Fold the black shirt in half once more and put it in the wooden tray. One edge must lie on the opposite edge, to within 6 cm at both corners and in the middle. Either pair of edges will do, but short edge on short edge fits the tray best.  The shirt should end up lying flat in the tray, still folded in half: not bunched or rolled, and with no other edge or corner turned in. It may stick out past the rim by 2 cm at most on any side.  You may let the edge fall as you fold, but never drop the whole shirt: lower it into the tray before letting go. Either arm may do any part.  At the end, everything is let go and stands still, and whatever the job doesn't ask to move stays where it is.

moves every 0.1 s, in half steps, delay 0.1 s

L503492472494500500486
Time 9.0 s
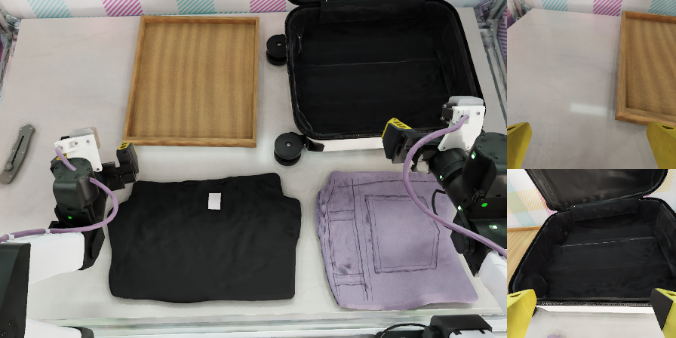C567 R567672346482537591598517513093 L420705348486544589598496518093

L506484443487502500486
L508474416482502498492
L508474437488500498500
L511494432480502498486
L512516418471502499486
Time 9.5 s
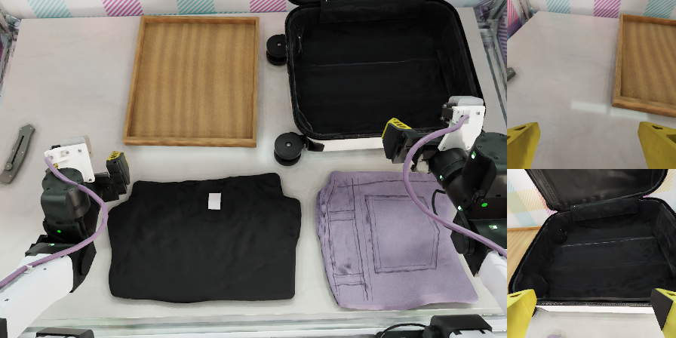C567 R567672346482537591598517513093 L420699340486546588598496517076

L512512399467500498492
L508506423477500499500
L505518420473498500494
L502532410468498500495
L505528401468498500500
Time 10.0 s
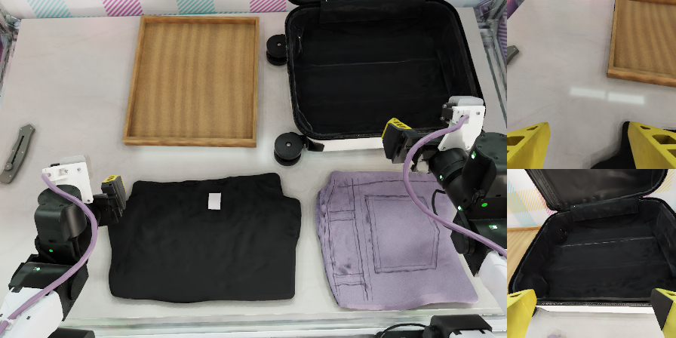C567 R567672346482537591598517513093 L423698326489556582599497515062

L501520420477496501500
L498528428474496502495
L496530434476494503495
L497522438480496502500
L496510448487496502500
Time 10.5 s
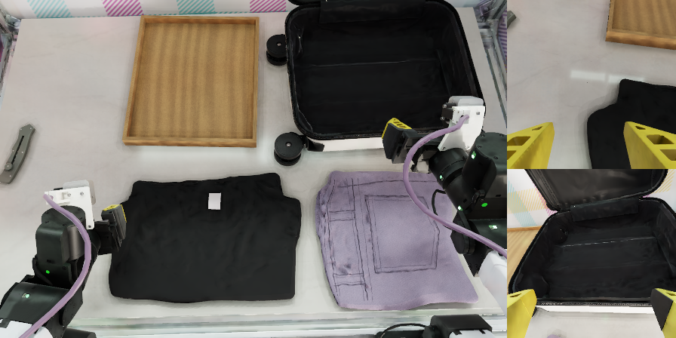C567 R567672346482537591598517513093 L425700314491566575599498514056

L493510456489494503500
L493510464489494503500
L493506468491494501500
L492502472493494502500
L493498475495496503500
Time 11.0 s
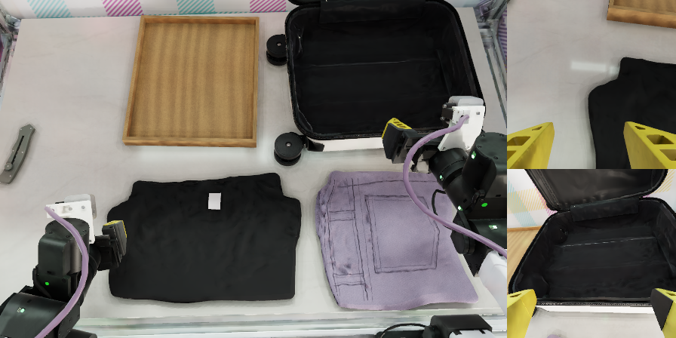C567 R567672346482537591598517513093 L425702307491571570599499514056

L495496475
L493494483
L493492489
L492492493
L493492496
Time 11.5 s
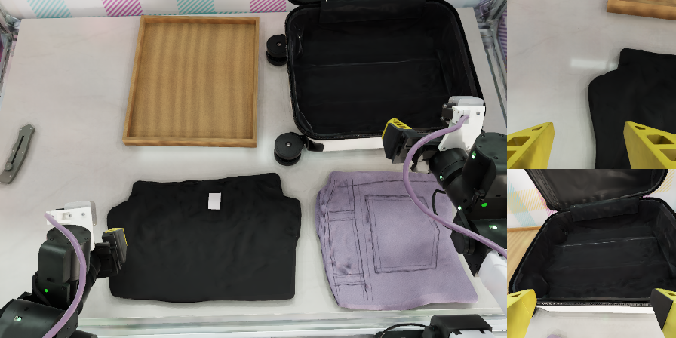C567 R567672346482537591598517513093 L426703304491572569599499514056

L493490496
L494490498
L494490498
L496490501
L497490501
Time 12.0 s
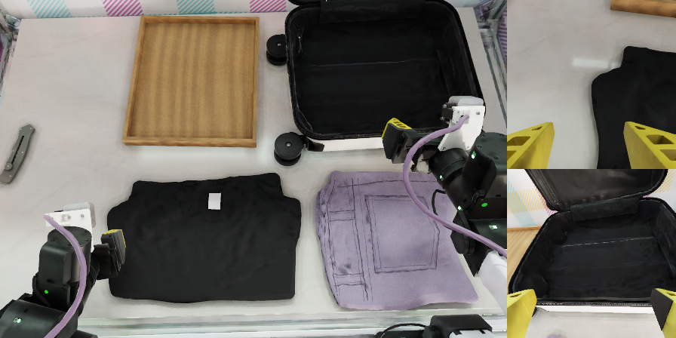C567 R567672346482537591598517513093 L425703303490572568599500515056

L499490502
L501490504
L501492504
L501496503
hold
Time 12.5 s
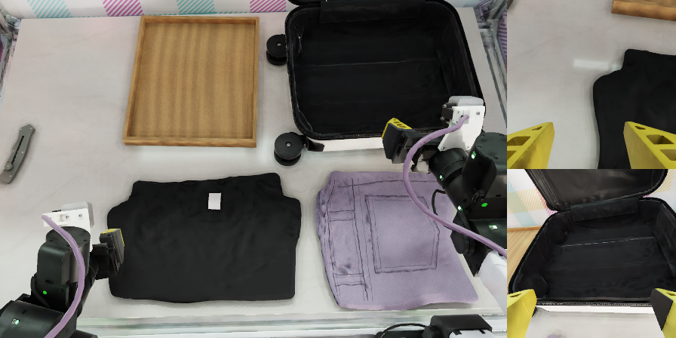C567 R567672346482537591598517513093 L425702303489572569599500516056

hold
L507526504500496500500
L510548508500492500500
L510558508500490500500
L502564507500488500500
L499550510505490497500
